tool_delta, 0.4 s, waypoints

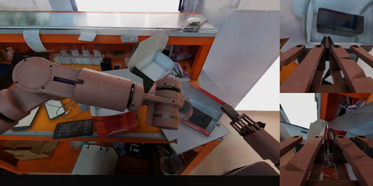R 327 409 310, -48 -13 87, 15 96 23, 2. L 189 488 332, 39 86 34, 80 -12 -59, 0. Base. Head 0 46. Camera 575, 0 72 69, 100 0 0

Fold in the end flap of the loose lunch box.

R501500501503501491511 L500500500 B500500500 E500500
